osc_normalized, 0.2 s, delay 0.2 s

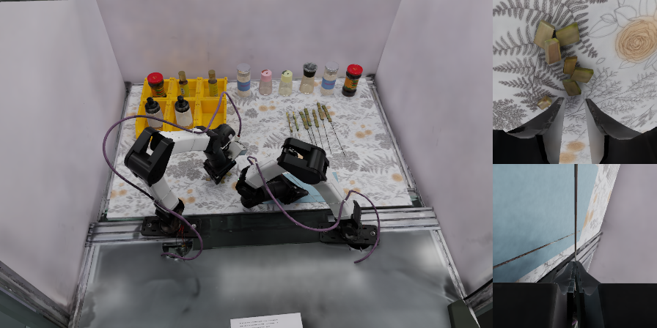R 139 -155 46, 53 -73 -43, 27 -34 90, 1. L 192 163 29, 15 -18 -97, -74 -67 1, 22. Camera -593 17 1155, 61 3 -79, 4 -100 0

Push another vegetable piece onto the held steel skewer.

[0.000, 0.000, 0.000, 0.000, 0.000, 0.000, 1.00, 0.002, -0.001, 0.000, 0.001, 0.004, 0.000, 0.50]
